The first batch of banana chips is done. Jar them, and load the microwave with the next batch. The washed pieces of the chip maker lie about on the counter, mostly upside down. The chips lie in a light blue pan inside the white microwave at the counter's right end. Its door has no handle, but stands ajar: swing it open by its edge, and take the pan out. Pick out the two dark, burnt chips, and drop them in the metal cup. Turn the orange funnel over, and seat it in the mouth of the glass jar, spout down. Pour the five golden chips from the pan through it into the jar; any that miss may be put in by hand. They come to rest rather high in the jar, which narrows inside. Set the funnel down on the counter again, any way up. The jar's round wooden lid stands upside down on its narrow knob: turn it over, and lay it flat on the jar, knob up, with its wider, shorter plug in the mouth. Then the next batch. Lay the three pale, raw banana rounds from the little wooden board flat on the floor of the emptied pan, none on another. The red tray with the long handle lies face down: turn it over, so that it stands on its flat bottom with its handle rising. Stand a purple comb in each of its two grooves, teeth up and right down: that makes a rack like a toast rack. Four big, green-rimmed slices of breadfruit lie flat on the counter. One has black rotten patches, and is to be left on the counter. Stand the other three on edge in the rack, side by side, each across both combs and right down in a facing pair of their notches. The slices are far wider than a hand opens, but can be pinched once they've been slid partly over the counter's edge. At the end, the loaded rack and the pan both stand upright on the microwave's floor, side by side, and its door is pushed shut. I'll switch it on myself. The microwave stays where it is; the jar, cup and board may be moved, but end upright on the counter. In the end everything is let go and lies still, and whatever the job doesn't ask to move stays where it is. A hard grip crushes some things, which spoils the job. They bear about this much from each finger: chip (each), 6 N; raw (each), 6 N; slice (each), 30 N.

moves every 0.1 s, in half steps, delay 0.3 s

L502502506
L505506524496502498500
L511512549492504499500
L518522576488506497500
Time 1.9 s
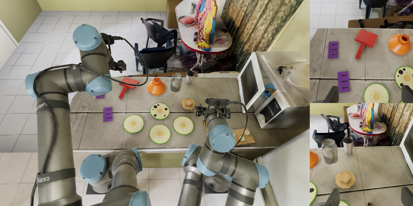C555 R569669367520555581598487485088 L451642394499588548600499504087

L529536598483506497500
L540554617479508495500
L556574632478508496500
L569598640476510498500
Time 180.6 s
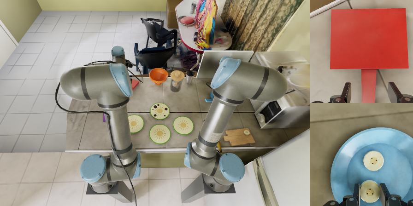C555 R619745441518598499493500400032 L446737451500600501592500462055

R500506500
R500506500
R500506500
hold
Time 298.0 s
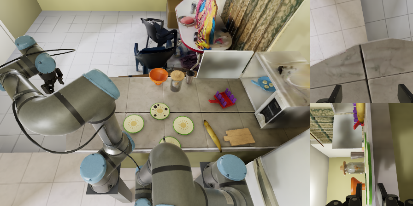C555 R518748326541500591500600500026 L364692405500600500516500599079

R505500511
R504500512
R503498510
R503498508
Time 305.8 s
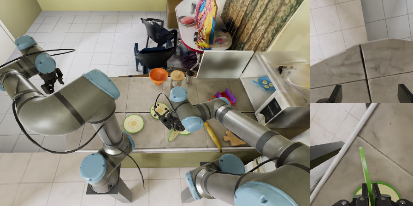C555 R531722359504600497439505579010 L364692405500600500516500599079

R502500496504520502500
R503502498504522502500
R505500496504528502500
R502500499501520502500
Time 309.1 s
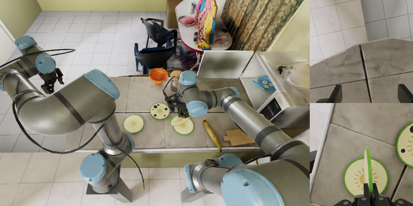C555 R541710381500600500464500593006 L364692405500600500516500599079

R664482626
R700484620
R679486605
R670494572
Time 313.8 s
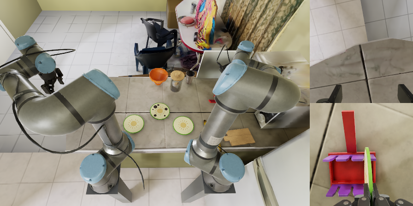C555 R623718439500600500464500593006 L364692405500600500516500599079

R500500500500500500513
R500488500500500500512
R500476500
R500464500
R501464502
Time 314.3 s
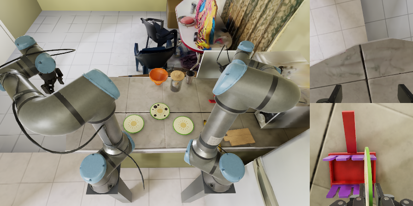C555 R623718439500600500464500593018 L364692405500600500516500599079

R501464502
R501464502
R500468500
R500480500
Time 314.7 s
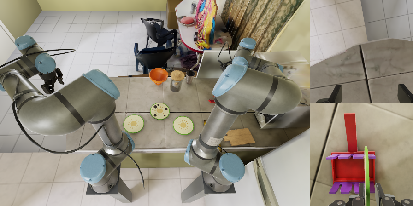C555 R623713439500600500464500593018 L364692405500600500516500599079

R500492500
hold
hold
R472500485500492500500
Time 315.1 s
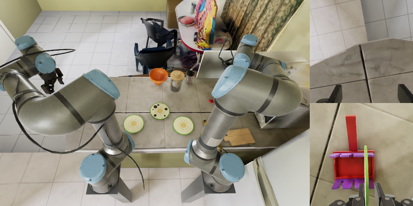C555 R623708439500600500464500593018 L364692405500600500516500599079

R411506448500472500500
R359514414500452500500
R373514416500454500500
R434508454500476500500
R483502487500494500500
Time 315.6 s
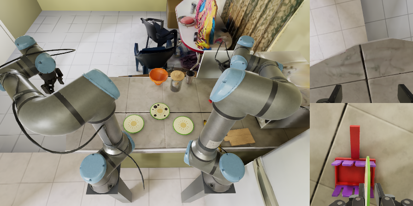C555 R613709434500600500454500589018 L364692405500600500516500599079

hold
hold
hold
R478520494500494500500
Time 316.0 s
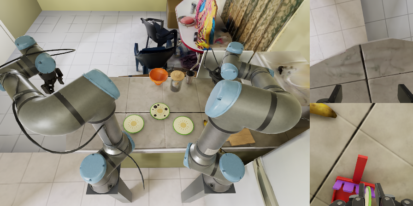C555 R601710426500600500441500581018 L364692405500600500516500599079

R422564477500476500500
R354620445500454500500
R309654406498438501500
R306654371498434501500
R339628365500440500500
R396584397500460500500
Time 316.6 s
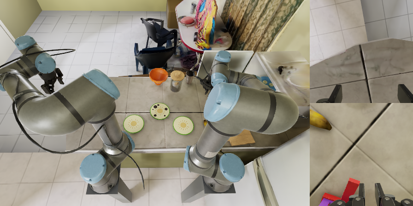C555 R584724420500600500427500569018 L364692405500600500516500599079

R455538448500482500500
R489510485
hold
hold
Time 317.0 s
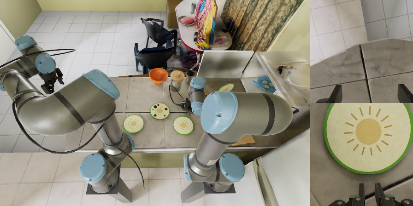C555 R558744399500600500409500542018 L364692405500600500516500599079

hold
R500512500500500500540
R500524500500498500540
R499534498499498498540
R500528497499500498535
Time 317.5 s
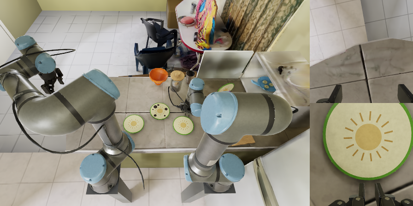C555 R557745398500600500409500541018 L364692405500600500516500599079

R495516486500500500522
R491504477500500500510
R486500471
R486498471
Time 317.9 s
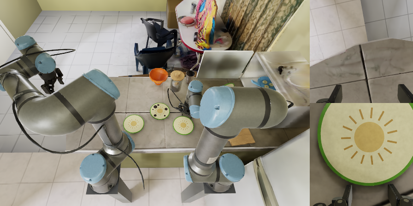C555 R557750398500600500409500540061 L364692405500600500516500599079

R488500469
R488500469
R488500469
R492500481
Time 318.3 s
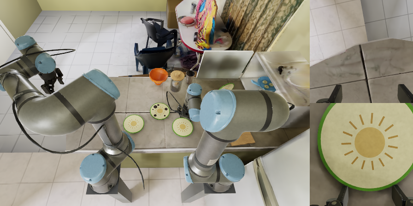C555 R555750393500600500408500540066 L364692405500600500516500599079

R492498481
R491500477
R488500469
R488500469
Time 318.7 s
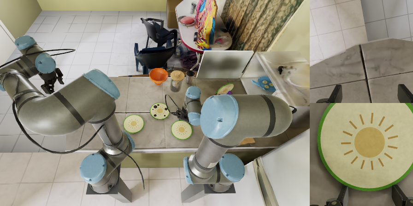C555 R553750388500600500408500540066 L364692405500600500516500599079

R487498472
R486498471
R486500471
R492500479
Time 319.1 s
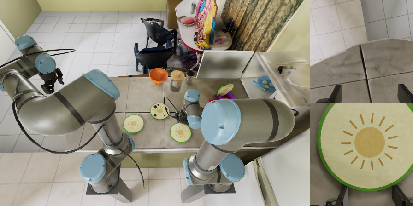C555 R551750383500600500408500540066 L364692405500600500516500599079

R493500480
R492500479
R488500469
R488500469
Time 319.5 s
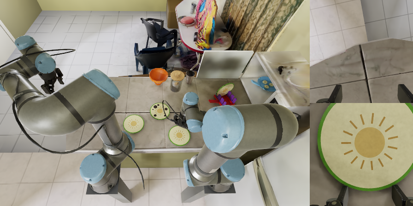C555 R548750378500600500408500540066 L364692405500600500516500599079

R488500469
R488500469
R486500471
R492500481
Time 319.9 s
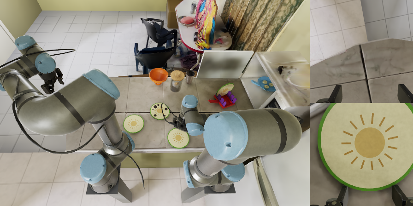C555 R547750374500600500408500540066 L364692405500600500516500599079

R492500479
R491500477
R488500469
R489500474
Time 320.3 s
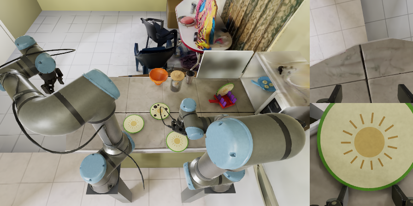C555 R544750369500600500408500540066 L364692405500600500516500599079

R490498475
R491500477
R492500479
R493500480
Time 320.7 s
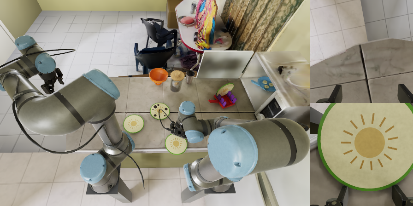C555 R542750364500600500408500540066 L364692405500600500516500599079

R493500483
R495500486
R499488496
R501476502
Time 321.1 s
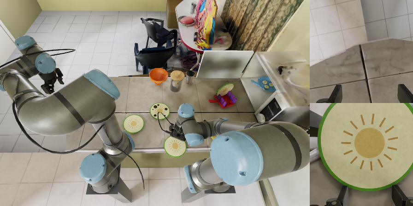C555 R540750360500600500408500540066 L364692405500600500516500599079

R504468505
R504468505
R504476505
R501486504
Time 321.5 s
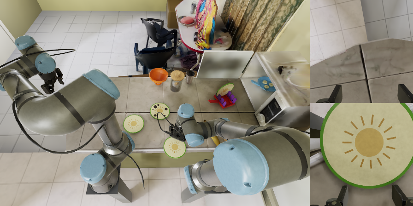C555 R540748359500600500408500540066 L364692405500600500516500599079

R501496502
hold
hold
hold
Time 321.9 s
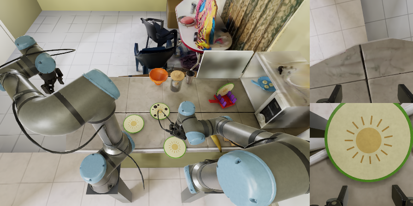C555 R540744360500600500408500540066 L364692405500600500516500599079

hold
R496498491503496493460
R493496480505490486460
R489496478506488484461
R489496478507486483477
R487496475506486481492
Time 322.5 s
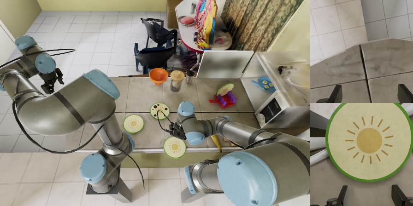C555 R540744359503600501408502539058 L364692405500600500516500599079

R490496475507488483500
R491494477507488483500
R490496475506486481500
R488496477504486482500
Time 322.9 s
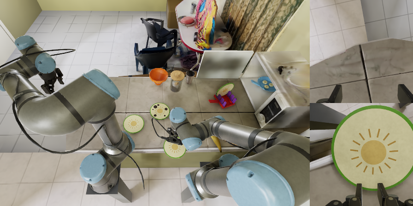C555 R538743354514599506406511531026 L364692405500600500516500599079

R488496477506488481500
R489496474509486481500
R490496475507486483500
R490498475506486481500
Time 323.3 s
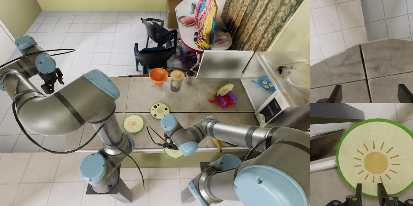C555 R536742350524596511405521524026 L364692405500600500516500599079

R488496477508486480500
R488498477508486480500
R489498478506486481500
R487498475506484478500
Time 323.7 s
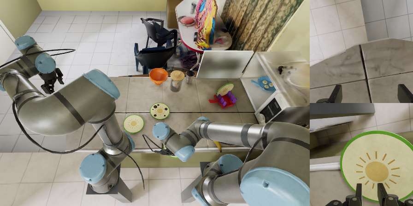C555 R535741346533593517406530518026 L364692405500600500516500599079

R488498477508486480500
R490500475508484480500
R490500475509484479500
R488500477508484480500
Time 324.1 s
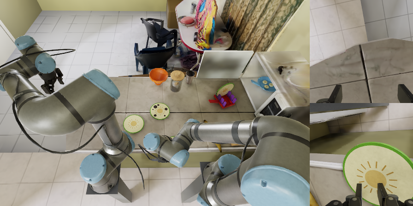C555 R532741341544586526410543509026 L364692405500600500516500599079

R488500477509484479500
R487502475508482477500
R488502477508484477500
R489502478508484477500
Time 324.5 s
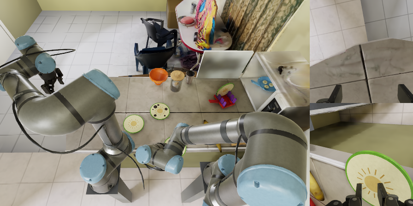C555 R530740337552578535416554503026 L364692405500600500516500599079

R490502475510482476500
R488504477506484478500
R488504477506484478500
R488504477508484477500
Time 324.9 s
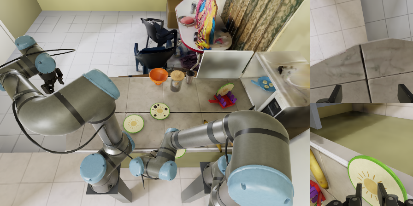C555 R529741333559568545425566498026 L364692405500600500516500599079

R489502478509484479500
R488502479509484479500
R488502477510482476500
R489504478508482477500
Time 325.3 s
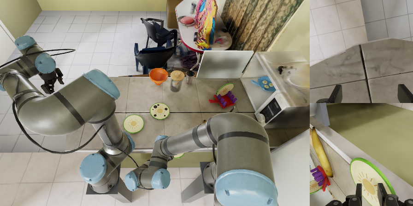C555 R526741328562556554436577494026 L364692405500600500516500599079

R491506484510482476500
R493510490510480473500
R496514495513476466500
R500516500511474465500
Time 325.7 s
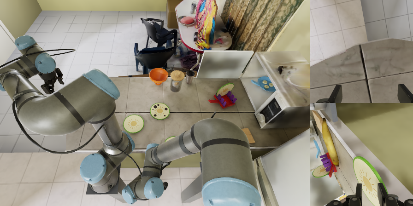C555 R525742325563544564449585492026 L364692405500600500516500599079

R501518504513474466500
R498518504511474467500
R501518504511476467500
R500518503513476466500
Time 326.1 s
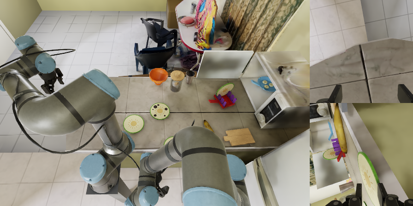C555 R524744324560526576469595493026 L364692405500600500516500599079

R503516508512478469500
R503516510510478473500
R504510509506488484500
R504506509503494493500
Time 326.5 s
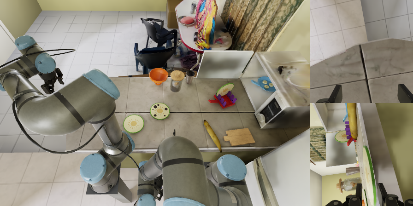C555 R524747325551508586490599497026 L364692405500600500516500599079

R507500513
R508500514
R507500513
R505500511
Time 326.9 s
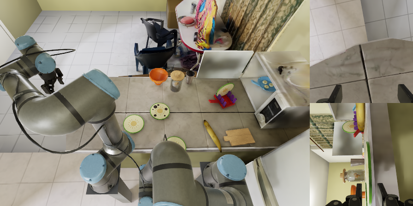C555 R525748327545500589500600500026 L364692405500600500516500599079

R505500511
R505500511
R504500509
R504500509
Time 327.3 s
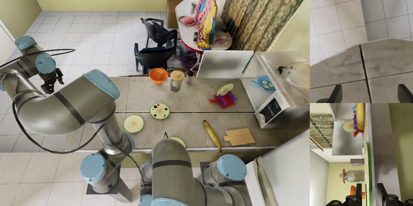C555 R526748329545500589500600500026 L364692405500600500516500599079

R503500508
R502500506
R504500505
R504500505
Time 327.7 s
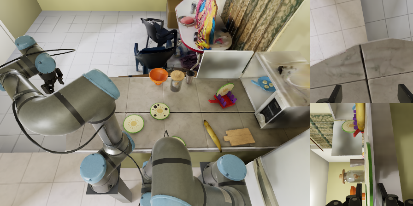C555 R527748331545500589500600500026 L364692405500600500516500599079

R504500505
R501500504
R501500504
R502500506
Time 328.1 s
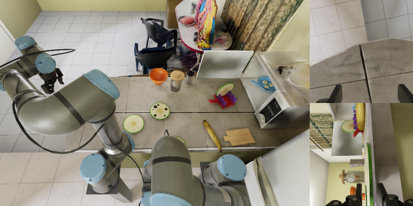C555 R527749332545500589500600500026 L364692405500600500516500599079

R504500505
R504498505
R502500506
R502500506
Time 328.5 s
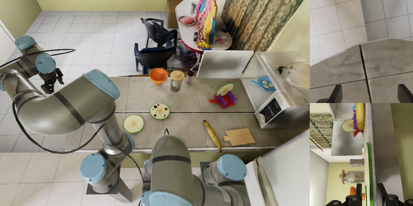C555 R528749333545500589500600500026 L364692405500600500516500599079

R502500506
hold
hold
hold
